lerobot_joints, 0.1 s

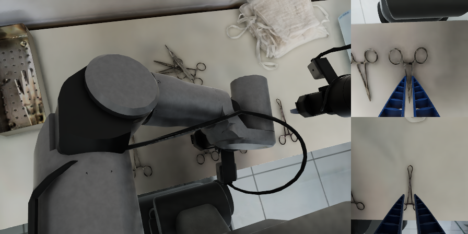R joints -16 -86 40 -129 121 -65 143, 233 -316 77, 7 2 -100, 1 -100 -2, 18. L joints -80 14 -94 -94 -107 -69 -10, 209 -49 24, -10 1 -100, 3 100 0, 10. Camera 191 172 703, 14 -22 -97, -23 -96 18
{"right_j1.pos": -16.2, "right_j2.pos": -85.9, "right_j3.pos": 40.2, "right_j4.pos": -128.9, "right_j5.pos": 121.0, "right_j6.pos": -64.9, "right_j7.pos": 143.0, "right_grip.pos": 18, "left_j1.pos": -80.4, "left_j2.pos": 14.2, "left_j3.pos": -93.8, "left_j4.pos": -93.9, "left_j5.pos": -107.1, "left_j6.pos": -68.9, "left_j7.pos": -9.6, "left_grip.pos": 10}

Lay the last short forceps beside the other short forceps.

{"right_j1.pos": -16.2, "right_j2.pos": -85.9, "right_j3.pos": 40.2, "right_j4.pos": -128.9, "right_j5.pos": 121.0, "right_j6.pos": -64.9, "right_j7.pos": 143.0, "right_grip.pos": 18, "left_j1.pos": -79.4, "left_j2.pos": 13.5, "left_j3.pos": -94.6, "left_j4.pos": -92.4, "left_j5.pos": -107.8, "left_j6.pos": -68.1, "left_j7.pos": -9.0, "left_grip.pos": 23}
